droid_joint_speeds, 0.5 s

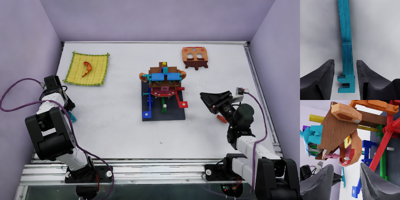R joints -2 57 9 46 -28 71, 295 -201 168, 89 45 -6, 9 -29 -95, 32. L joints 22 89 51 -25 -8 -16, 296 444 38, 35 31 -89, 65 -76 -1, 29. Camera -164 54 954, 49 -2 -87, -2 -100 1

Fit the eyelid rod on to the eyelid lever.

[0.00, 0.00, 0.00, 0.00, 0.00, 0.00, 0.61, 0.01, 0.07, -0.02, 0.07, 0.01, 0.01, 0.65]
